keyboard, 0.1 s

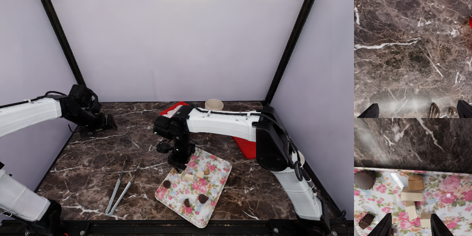R 12 581 385, 1 100 -1, 49 1 87, 50. L -320 519 524, 22 89 41, 95 -28 11, 95. Camera 652, -1 65 76, 100 1 0

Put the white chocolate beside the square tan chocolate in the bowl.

R> a2 f7 w1 e1
